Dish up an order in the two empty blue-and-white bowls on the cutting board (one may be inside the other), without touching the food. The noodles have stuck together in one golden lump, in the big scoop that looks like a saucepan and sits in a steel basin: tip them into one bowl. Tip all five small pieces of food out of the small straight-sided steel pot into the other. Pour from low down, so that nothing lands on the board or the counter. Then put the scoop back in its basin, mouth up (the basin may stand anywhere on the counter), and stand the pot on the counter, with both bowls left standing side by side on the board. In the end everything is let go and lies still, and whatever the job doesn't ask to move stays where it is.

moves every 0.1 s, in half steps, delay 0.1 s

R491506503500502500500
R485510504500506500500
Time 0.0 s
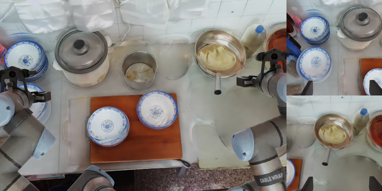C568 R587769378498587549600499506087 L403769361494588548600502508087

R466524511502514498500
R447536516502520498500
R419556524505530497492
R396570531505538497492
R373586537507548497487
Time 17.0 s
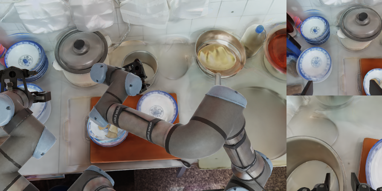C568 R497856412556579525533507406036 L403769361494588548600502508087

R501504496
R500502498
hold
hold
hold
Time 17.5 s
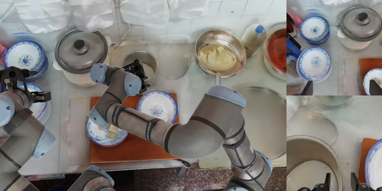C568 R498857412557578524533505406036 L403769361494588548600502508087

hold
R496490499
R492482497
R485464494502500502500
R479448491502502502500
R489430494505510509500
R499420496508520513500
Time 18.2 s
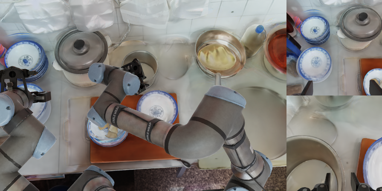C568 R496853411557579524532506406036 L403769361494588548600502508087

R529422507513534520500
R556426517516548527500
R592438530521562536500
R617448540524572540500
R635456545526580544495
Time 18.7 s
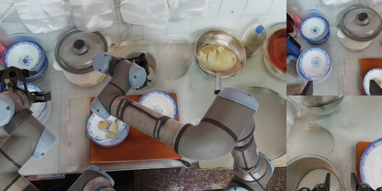C568 R503842413551584518509516402036 L403769361494588548600502508087

R644462548527584547495
R650464551527586549494
R652466552529588549490
R654466552529588549495
R654466552529588549500
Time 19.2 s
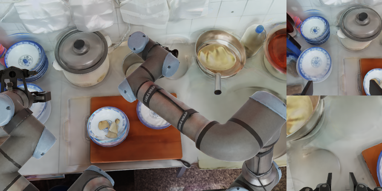C568 R524837421536593511462526411030 L403769361494588548600502508087

R652466552529586549500
R650466551527584547500
R634470547526576542500
R621472541523568538500
R596478531518554531500
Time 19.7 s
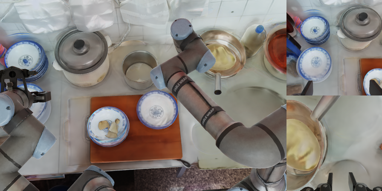C568 R545832428518598513423522440028 L403769361494588548600502508087

R575482524512542524500
R550488516510528516500
R531492509505516509500
R517496505503508505500
R510498502
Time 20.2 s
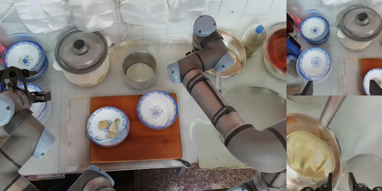C568 R554830431511598516412517455028 L403769361494588548600502508087

R506498501
R504498499
R504498499
hold
hold
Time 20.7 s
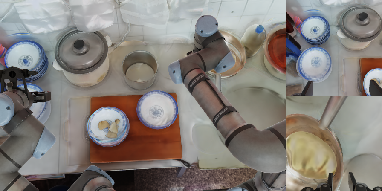C568 R555830431510598516412517456028 L403769361494588548600502508087

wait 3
R500510502
R499520504
R501548506
R502574510
R504590513
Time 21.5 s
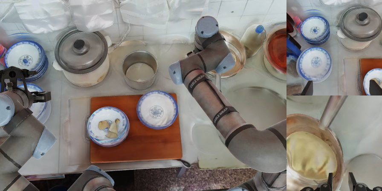C568 R555833432510598517412517456028 L403769361494588548600502508087

R504600513
R504592513
R504580511
R505562509500500500471
R503548507500500500471
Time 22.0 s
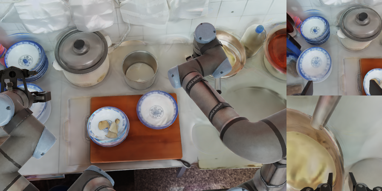C568 R555846434510598517412517456028 L403769361494588548600502508087

R504532503498500500471
R502522502
R502514500498500500478
R500510500500500500493
R500508500498500500494
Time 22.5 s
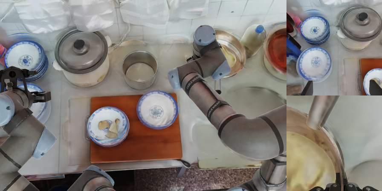C568 R556849434510598517412517456006 L403769361494588548600502508087

R500508498498500500494
R500504498498500500494
R500500498
R500480498
R500462498
R500436498
R500414502
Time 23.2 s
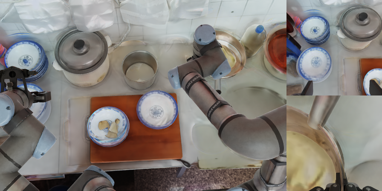C568 R556847433510598516412516456006 L403769361494588548600502508087

R499414504
R499424504
R500446502
R500464502
R500478502
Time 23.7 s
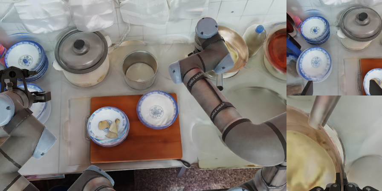C568 R556837434510598516412516456006 L403769361494588548600502508087

R500486502
R499490504
R499494504
R500496502
hold
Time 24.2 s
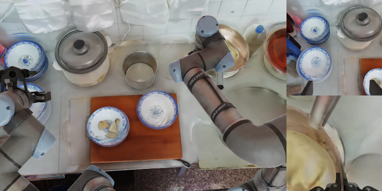C568 R556835434510598516412516456006 L403769361494588548600502508087

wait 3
R498500490498496500494
R495498479496492499494
R487494453492482501494
R481490428486474502494
R470484392479460505494
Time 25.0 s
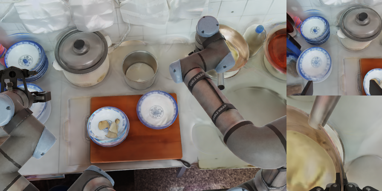C568 R555834431509598515414515452006 L403769361494588548600502508087

R464478363475450506494
R455472331468438509494
R449466306464428509494
R445464289460422510494
R443462279458418510494
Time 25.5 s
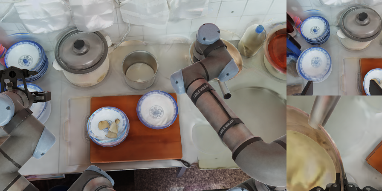C568 R549830408503600502431504427006 L403769361494588548600502508087

R444460273456416509494
R444460271456416509494
R444458269456416509494
R446458269456416511494
R446458269456416511494
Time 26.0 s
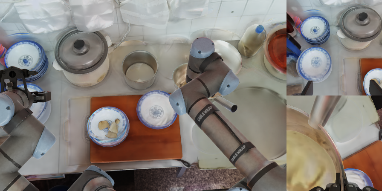C568 R540823375502598481469482407006 L403769361494588548600502508087

R446458269456416511494
R450460282458420510494
R453462292460424508494
R461466320465434507494
R467472343469442505494
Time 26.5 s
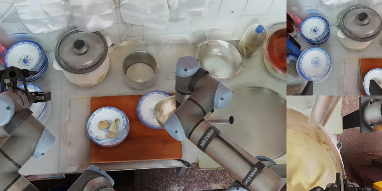C568 R532817342509592463510462408006 L403769361494588548600502508087

R476478379477456505494
R482484408481466503494
R489490440488478502494
R494496463492486501494
R495498479496492499494
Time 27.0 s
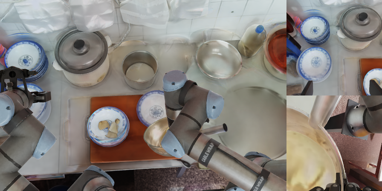C568 R529814327515588456528453416006 L403769361494588548600502508087

R498500488
R499502492
R499502494
R501502496
hold
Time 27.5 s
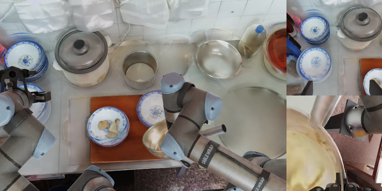C568 R529814326516588456530453417006 L403769361494588548600502508087

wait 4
R497496508496502499494
R496494514490502497494
R490486529479502493494
R483476544469500491494
R476468561457500487494
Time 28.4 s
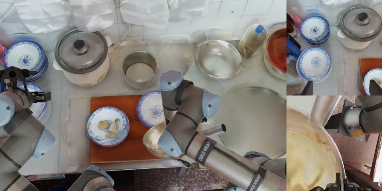C568 R528813328518585451528447420006 L403769361494588548600502508087

R472462577450500484494
R469458584446500482494
R468458590444500481494
R468460588446500482494
R471462585450500484494
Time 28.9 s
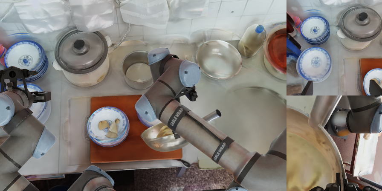C568 R524807339525567430522426437005 L403769361494588548600502508087

R471466583454500485494
R471468581456500485494
R474474577458500485494
R474476575460500486494
R478482565465500489494
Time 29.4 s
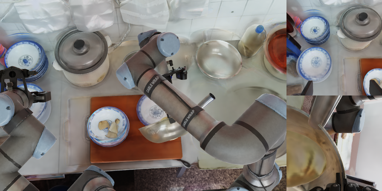C568 R520802351530546417515411456006 L403769361494588548600502508087

R481484556469500491494
R488490541479500493494
R492494527484500496494
R495496517492500499494
R498498510
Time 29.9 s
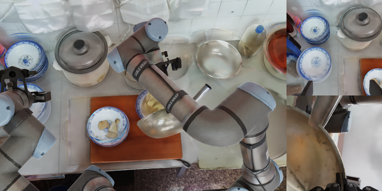C568 R517800357532534412511406468005 L403769361494588548600502508087

R499500506
R499500504
hold
hold
hold
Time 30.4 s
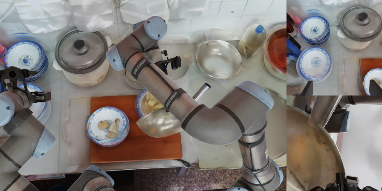C568 R517800358531534411511406468005 L403769361494588548600502508087

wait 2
R503494490502500500494
R507488479506500501494
R516476462514502502494
R525464445522504503494
R534454447532510503494
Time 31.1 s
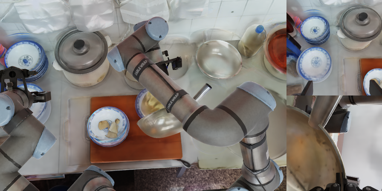C568 R519799356531537412512407465005 L403769361494588548600502508087

R543448454542516502494
R550454491551528498494
R555462527558538493494
R559484576563550487494
R560502612568558482494
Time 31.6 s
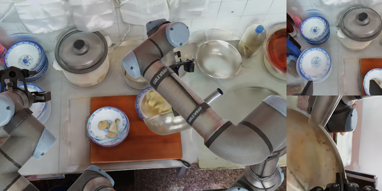C568 R525792354521557421506418443005 L403769361494588548600502508087

R560524639568564480494
R562540653570566478494
R562554661570568478494
R562564665570570478494
R563570670570570478494
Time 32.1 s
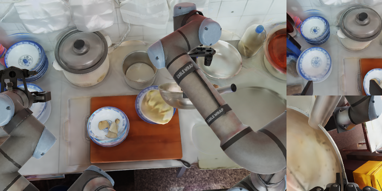C568 R534798376506581442475445421005 L403769361494588548600502508087

R563572670570570478494
R563574670568570478494
R563576670568570480494
R563584670568570480494
R563592670570570480494
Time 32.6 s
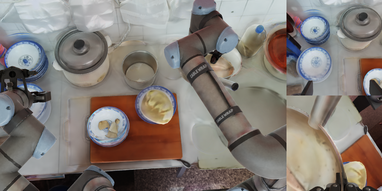C568 R544810401501596473442478422005 L403769361494588548600502508087

R562602663568568480494
R563610659566566480494
R555608642559558483494
R550606625551552486494
R538586595540540488494
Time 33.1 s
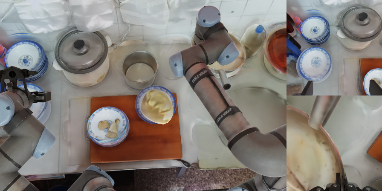C568 R552825425507600506418509443005 L403769361494588548600502508087

R530568571530532490494
R519546545519520495494
R512528526512512498494
R506516513506508499494
R503508507
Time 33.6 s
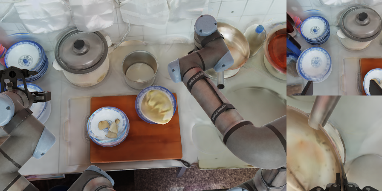C568 R556833434512598517412519456005 L403769361494588548600502508087

R502504502
hold
hold
hold
hold
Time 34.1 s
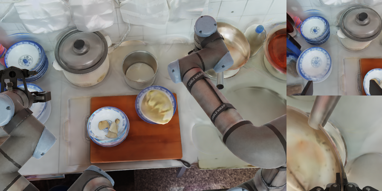C568 R556834434513598517412519457005 L403769361494588548600502508087

hold
R500508500
R500518500
R500540500
R500558500
R500572500
R500580500
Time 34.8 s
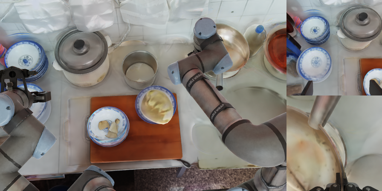C568 R556839434513598517412519457005 L403769361494588548600502508087

R500570500
R500560500
R500544500
R500530500
R500520500500498500520
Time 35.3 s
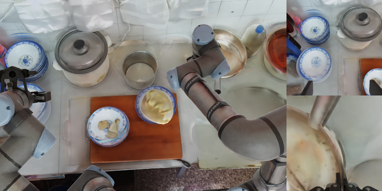C568 R556848434513598517412519457005 L403769361494588548600502508087

R500514500500498500520
R498508500500498500520
R500508498500498500520
R500506498500498500518
hold
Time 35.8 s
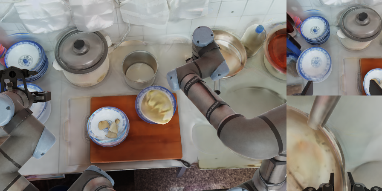C568 R556850434513598518412519457025 L403769361494588548600502508087

hold
hold
hold
R498490498
R496482497
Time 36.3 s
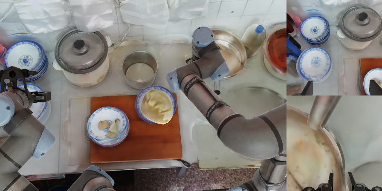C568 R556850434513598518412519456026 L403769361494588548600502508087

R493458493
R490434488
R489400478500502500512
R489374468500502500512
R491350452500502500535
R495332439500502500535
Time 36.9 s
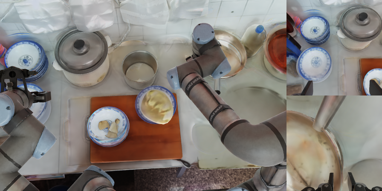C568 R555838431513598517412519456031 L403769361494588548600502508087

R498336433500502500540
R502342432502500500540
R503372442502500500540
R503398452502500500528
R503430468500500500523
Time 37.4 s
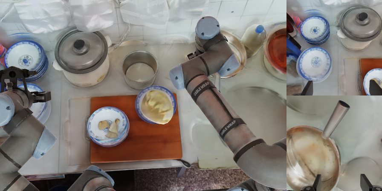C568 R555816421513598517412519456073 L403769361494588548600502508087

R501456480500502500514
R500474490500502500507
R499484496
R498490498
R500492500
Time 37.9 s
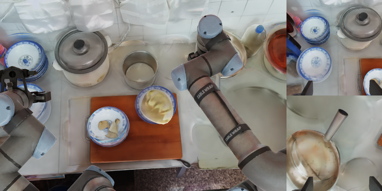C568 R555811419513598517412519456087 L403769361494588548600502508087

R500494500
hold
hold
hold
hold
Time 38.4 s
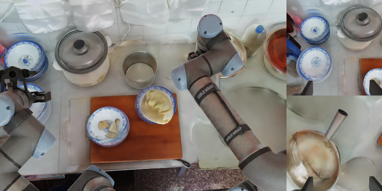C568 R555810419513598517412519457087 L403769361494588548600502508087

hold
hold
hold
hold
hold
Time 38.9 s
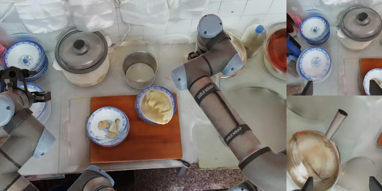C568 R555810419513598517412519457087 L403769361494588548600502508087

hold
hold
hold
hold
hold
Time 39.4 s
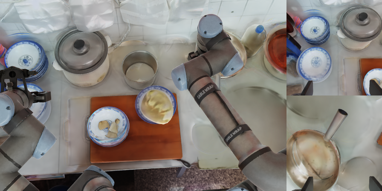C568 R555810419513598517412519457087 L403769361494588548600502508087

done
